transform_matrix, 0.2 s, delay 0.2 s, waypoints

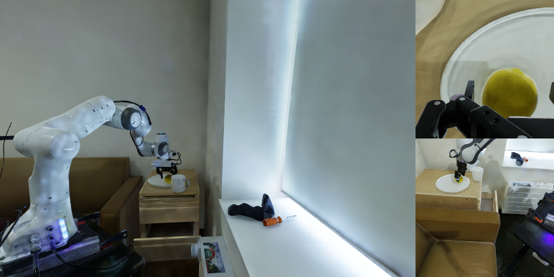R 751 252 382, 21 8 -97, -44 90 -3, 83. Camera -209 -852 852, 78 61 -12, 61 -79 0
matrix: -0.871 -0.444 0.212 0.751 -0.438 0.896 0.075 0.252 -0.223 -0.027 -0.974 0.382; gripper: 0.083

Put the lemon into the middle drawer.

matrix: -0.855 -0.456 0.246 0.770 -0.450 0.889 0.083 0.258 -0.256 -0.040 -0.966 0.362; gripper: 0.079
